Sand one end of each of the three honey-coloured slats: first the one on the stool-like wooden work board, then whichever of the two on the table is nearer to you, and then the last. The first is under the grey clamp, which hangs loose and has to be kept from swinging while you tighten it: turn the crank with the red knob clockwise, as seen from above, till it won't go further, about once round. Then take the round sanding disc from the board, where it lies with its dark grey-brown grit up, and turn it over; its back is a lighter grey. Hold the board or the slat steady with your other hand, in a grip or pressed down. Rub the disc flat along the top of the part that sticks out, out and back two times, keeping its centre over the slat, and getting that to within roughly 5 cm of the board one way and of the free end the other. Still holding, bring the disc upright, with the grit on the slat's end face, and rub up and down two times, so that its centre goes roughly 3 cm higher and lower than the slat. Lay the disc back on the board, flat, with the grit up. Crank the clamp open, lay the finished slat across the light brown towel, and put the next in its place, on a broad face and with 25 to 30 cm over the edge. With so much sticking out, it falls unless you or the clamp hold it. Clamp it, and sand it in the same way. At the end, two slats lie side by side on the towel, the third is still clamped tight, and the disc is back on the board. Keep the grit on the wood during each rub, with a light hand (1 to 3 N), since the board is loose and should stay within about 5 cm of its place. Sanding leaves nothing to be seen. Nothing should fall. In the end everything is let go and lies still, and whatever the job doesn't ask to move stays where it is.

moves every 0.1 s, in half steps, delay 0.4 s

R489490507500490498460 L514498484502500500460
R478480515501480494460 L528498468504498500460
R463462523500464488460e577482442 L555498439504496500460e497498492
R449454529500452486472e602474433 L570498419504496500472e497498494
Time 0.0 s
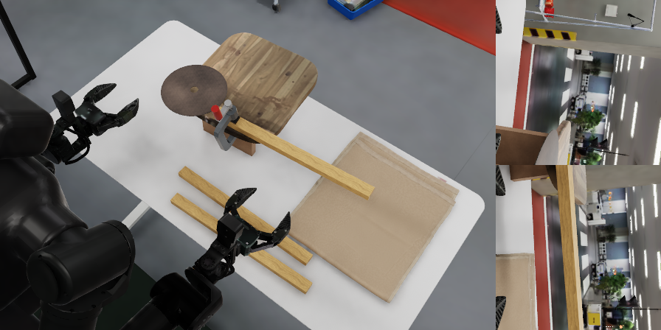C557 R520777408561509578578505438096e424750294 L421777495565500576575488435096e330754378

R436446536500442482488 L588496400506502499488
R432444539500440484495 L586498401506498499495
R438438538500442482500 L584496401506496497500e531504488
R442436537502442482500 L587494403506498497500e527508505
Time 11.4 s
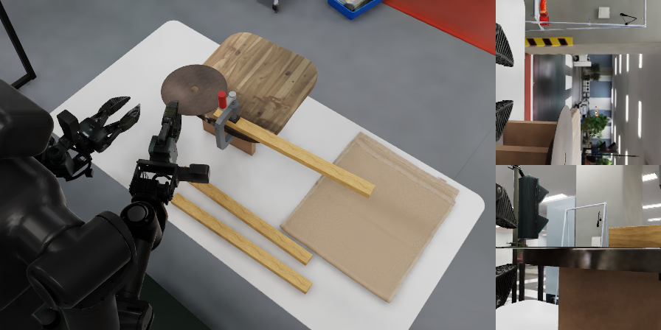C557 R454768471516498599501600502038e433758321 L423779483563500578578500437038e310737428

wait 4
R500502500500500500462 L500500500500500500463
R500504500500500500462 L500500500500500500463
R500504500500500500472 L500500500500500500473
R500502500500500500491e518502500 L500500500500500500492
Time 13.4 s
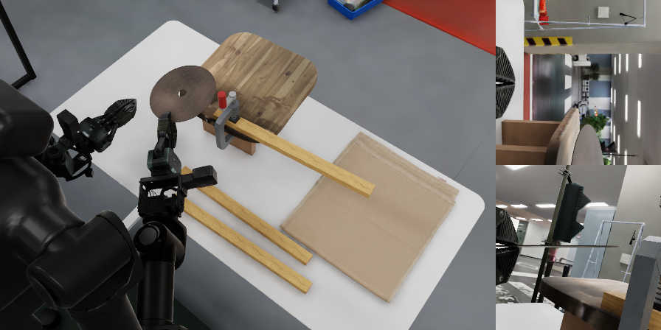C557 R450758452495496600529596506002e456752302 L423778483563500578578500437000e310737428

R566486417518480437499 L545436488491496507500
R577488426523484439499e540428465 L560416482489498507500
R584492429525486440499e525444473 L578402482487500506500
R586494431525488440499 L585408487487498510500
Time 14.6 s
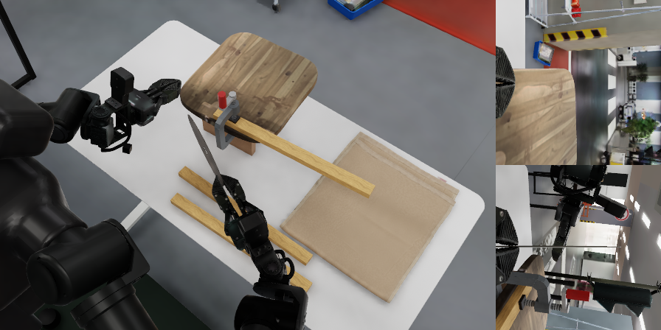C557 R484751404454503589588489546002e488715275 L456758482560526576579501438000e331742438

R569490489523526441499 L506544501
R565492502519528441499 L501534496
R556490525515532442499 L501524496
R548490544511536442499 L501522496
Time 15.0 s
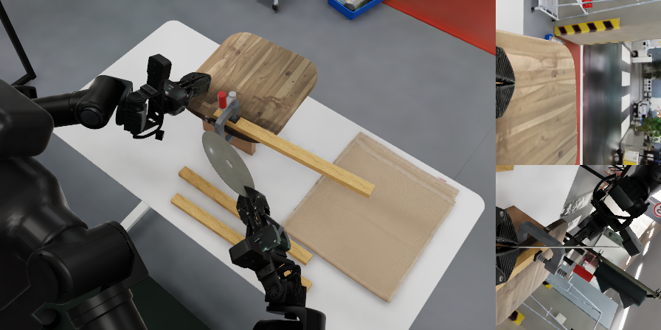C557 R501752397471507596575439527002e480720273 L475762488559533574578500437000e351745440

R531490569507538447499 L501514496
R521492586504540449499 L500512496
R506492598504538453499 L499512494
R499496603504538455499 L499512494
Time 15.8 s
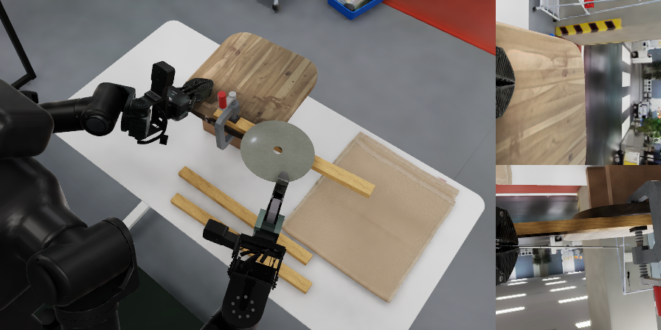C557 R523759414532503595507400500002e450747285 L476767489559533574578500438000e351746438

R485494512502494500499 L500510496
R487494512 L500510496
R487494512 L500510496
R487496510 L500510496
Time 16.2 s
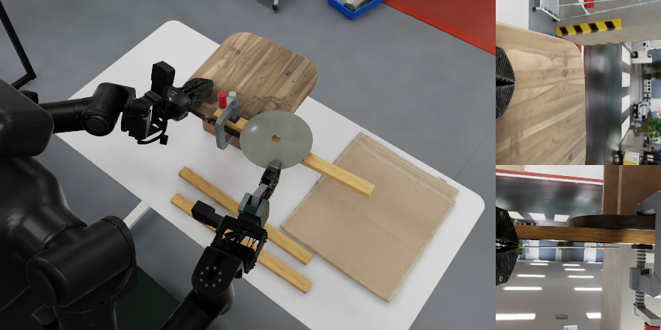C557 R520761422541499591496400501002e444751293 L476767489559533574578500438000e351746438

R489498507 L500510496
R495498505 L500510496
R496498502 L500510496
L500510496
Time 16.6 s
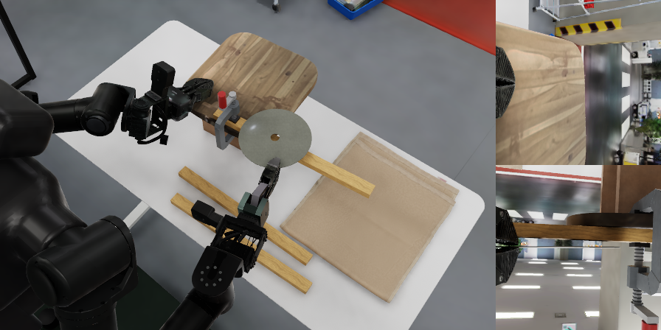C557 R519761423539499592495400500002e445751293 L476767489559533574578500438000e352746438

L500510496
L500510496
L500510496
R498508502 L500508496
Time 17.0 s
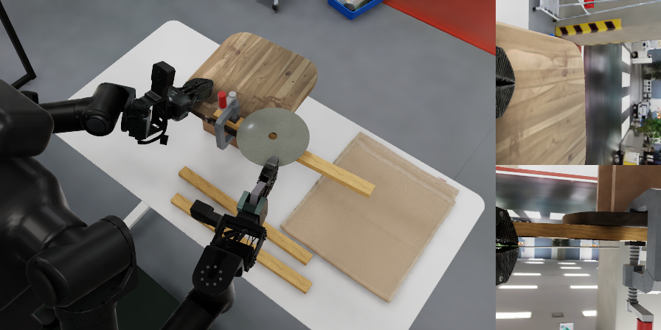C557 R518760423538498592496400500002e445751293 L476767489559533574578500438000e352746438

R498518502 L500506496
R496518502 L500506496
R495512505e515494492 L500506496
R519506490e530488482 L500506496
R539504475 L500506496
R565502458 L500506496
R578502450 L500506496
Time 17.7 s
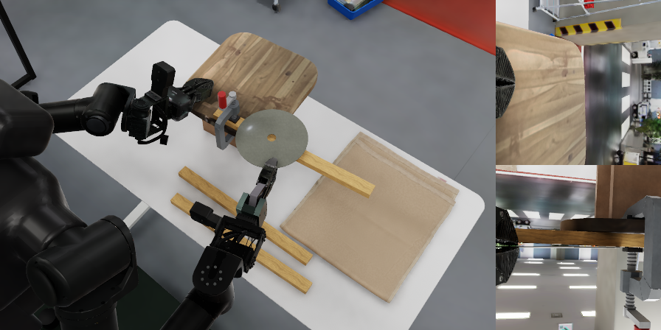C557 R518763424538498592496400500002e446751293 L476767489559533574578500438000e352746438

R590502444 L500506496
R594502442 L500506496
R599502439 L500506496
R601502437 L500506496
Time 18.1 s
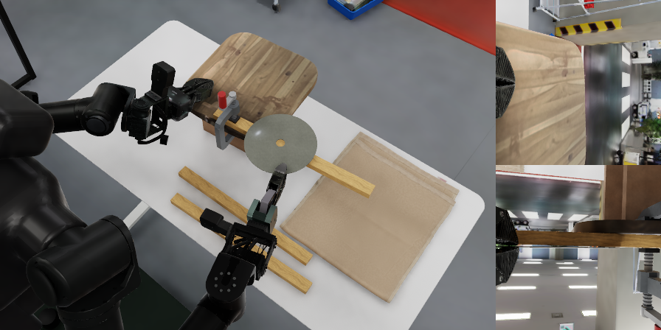C557 R525763419537498593496400499002e453748289 L476767489559533574578500438000e352746438

R601502439 L500506496
R599502439 L500506496
R592502442 L500506496
R586504445 L500506496
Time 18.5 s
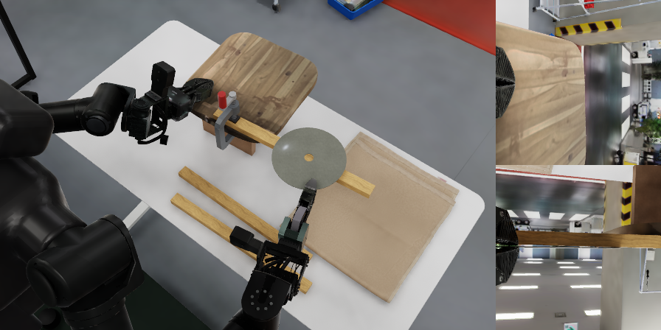C557 R543763408537498593496400499002e463744286 L476767489559533574578500438000e352746438

R575504454 L500506496
R567504459 L500506496
R515504492 L500506496
R470504520 L500506496
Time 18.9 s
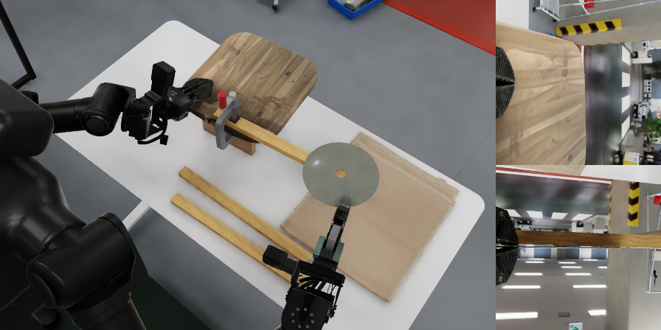C557 R560763397537498593496400499002e474738286 L476767489559533574578500438000e352746438

R432506539 L500506496
R425506542 L500506496
R417504549e450522488 L500506496
R412504551e451522492 L500506496
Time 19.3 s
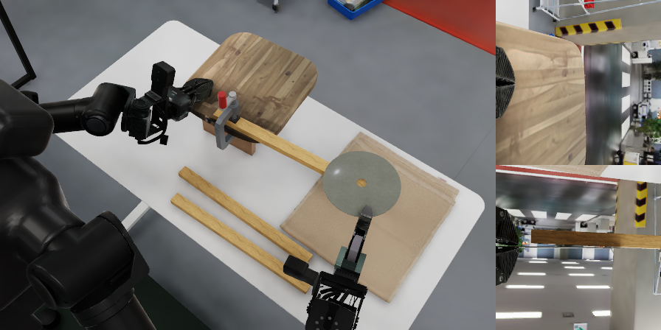C557 R568763392538498592495400500002e479735287 L476767489559533574578500438000e352746438

R402506557 L500506496
R401506559 L500506496
R403504559 L500506496
R404506556 L500506496
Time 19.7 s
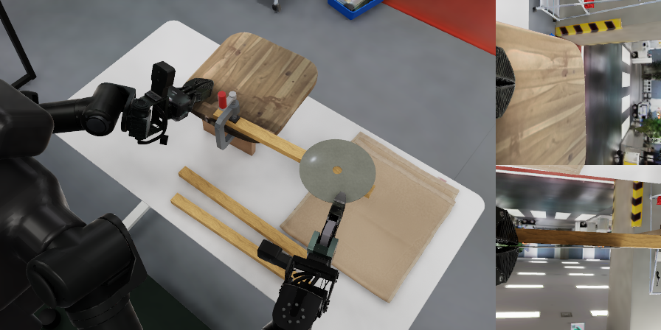C557 R554762402539498592495400500002e470740285 L476767489559533574578500438000e352746438

R412506553 L500506496
R417504549 L500506496
R429504543 L500506496
R436504538 L500506496
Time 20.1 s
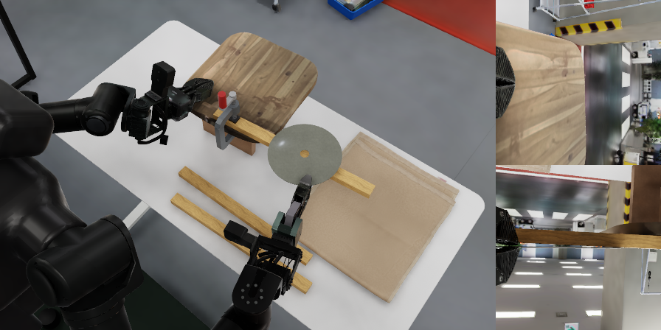C557 R535763413539498592495400500002e459745287 L476767489559533574578500438000e352746438

R487504506 L500506496
R532504478 L500506496
R571502455 L500506496
R578502450 L500506496
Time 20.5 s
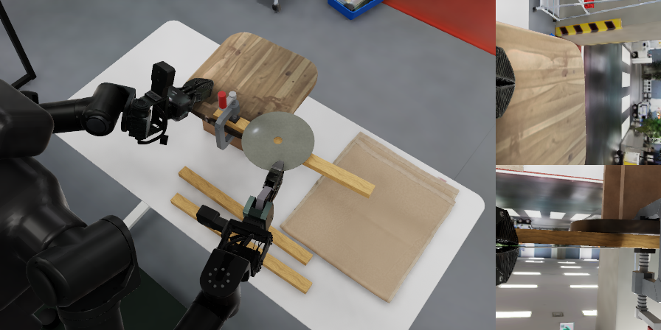C557 R520763423538498592495400500002e452749289 L476767489559533574578500438000e352746438

R588502445 L500506496
R594502442 L500506496
R599502439 L500506496
R601502437 L500506496
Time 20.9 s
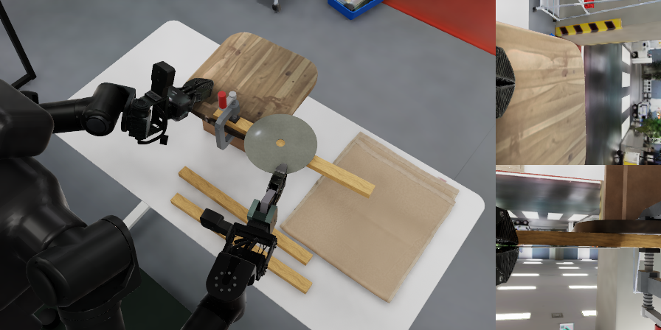C557 R525763419537498593496400499002e454748288 L476767489559533574578500438000e352746438

R599502439 L500506496
R599502439 L500506496
R592502442e558464499 L500506496
R588502445e557466503 L500506496
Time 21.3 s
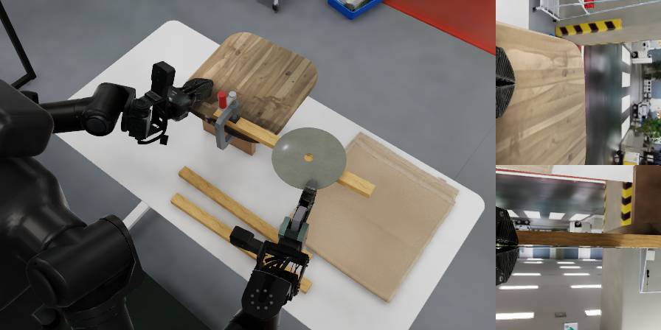C557 R542763408537498593496400499002e465742285 L476767489559533574578500438000e352746438

R571504457 L500506496
R564504462 L500506496
R515504492 L500506496
R470504520 L500506496
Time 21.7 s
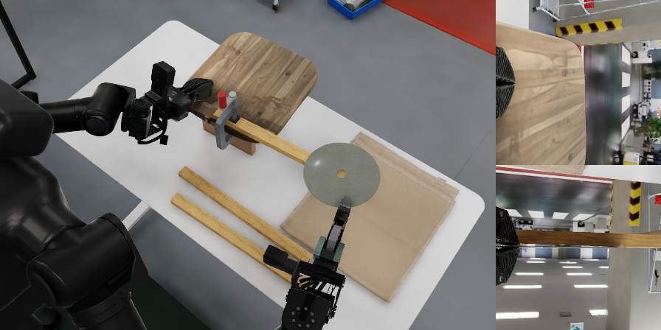C557 R561763396538498593496400499002e476736285 L476767489559533574578500438000e352746438

R432506539 L500506496
R427506541 L500506496
R417504549 L500506496
R412504553 L500506496
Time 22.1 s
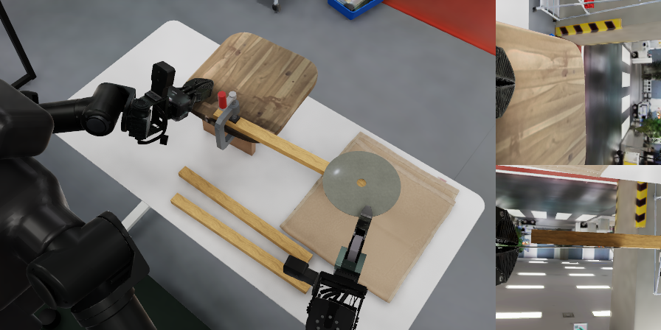C557 R570763391538498592495400500002e482733286 L476767489559533574578500438000e352746438

R404504556 L500506496
R402504557 L500506496
R402504557 L500506496
R406504556 L500506496
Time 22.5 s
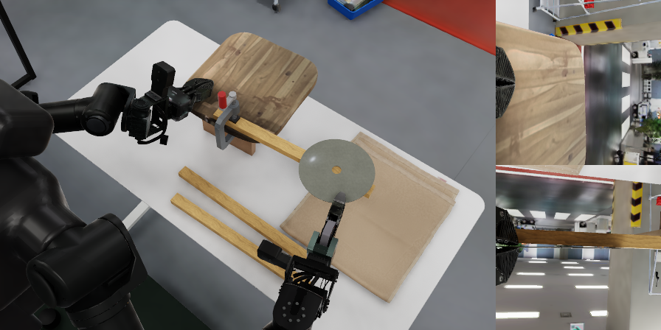C557 R556763400539498592495400500002e473738284 L476767489559533574578500438000e352746438

R412504553 L500506496
R418504551 L500506496
R429504543 L500506496
R436504536e473512511 L500506496
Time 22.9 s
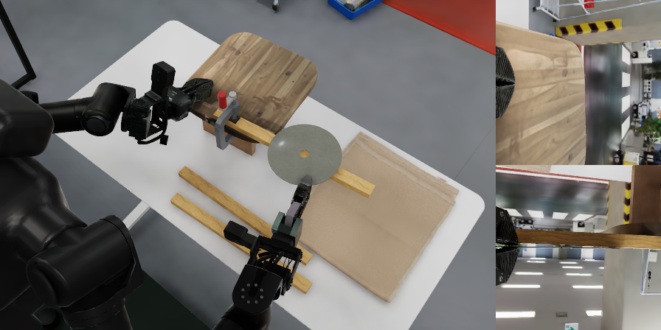C557 R535763413539498592495400500002e461744286 L476767489559533574578500438000e352746438

R464504521 L500506496
R483504508 L500506496
L500506496
L500506496
